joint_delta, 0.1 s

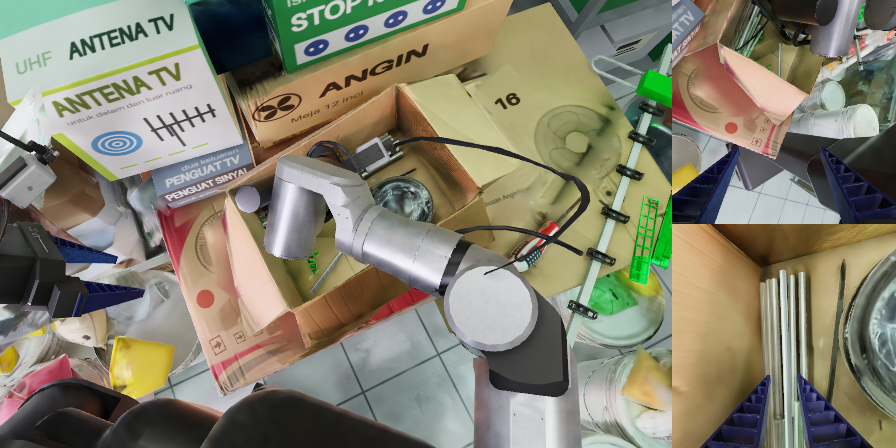R joints -103 -10 88 -70 -58 74 46, 489 88 20, 61 -10 -78, -57 -75 -35, 29. L joints -109 150 -78 -133 148 80 88, 178 266 263, 30 -57 -77, -29 -82 49, 84. Camera 180 -1 764, 27 10 -96, 33 -94 0

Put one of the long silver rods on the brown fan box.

R500492501483502505508503 L500500500500500500500501
